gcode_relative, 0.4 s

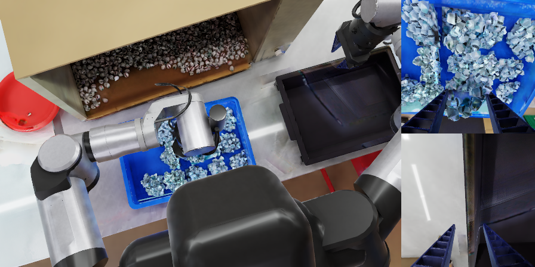R 394 -499 94, 0 1 -100, -100 1 0, 48. L 252 -28 94, -4 -1 -100, 6 -100 1, 60. Camera 134 1 1095, 16 -5 -99, -29 -96 0

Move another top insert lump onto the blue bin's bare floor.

T1 G91 G1 X0.0 Y0.0 Z0.0 A0.0 B0.0 C0.0 S49.2
T2 G91 G1 X10.6 Y91.0 Z3.7 A0.2 B0.0 C-3.8 S19.0
